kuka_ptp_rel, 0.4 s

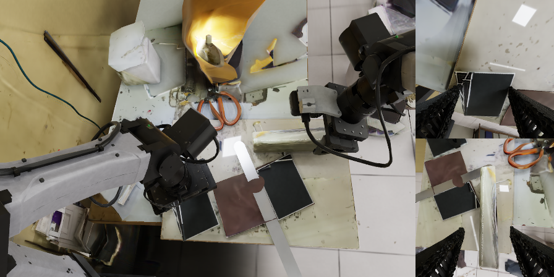R joints 21 106 75 -51 -27 -70, 311 -108 79, -5 47 -88, 100 5 -3, 80. L joints -39 92 50 -46 0 -66, 199 153 22, 1 -1 -100, 44 -90 1, 81. Camera 5 -7 690, 43 16 -89, 6 -99 -15

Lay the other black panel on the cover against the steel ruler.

R: PTP_REL {A1 2.20, A2 2.83, A3 -2.76, A4 6.55, A5 0.15, A6 2.27}
R: GRIP(78.2)
L: PTP_REL {A1 -0.31, A2 -2.44, A3 3.68, A4 -6.10, A5 0.08, A6 -0.70}
L: GRIP(72.6)
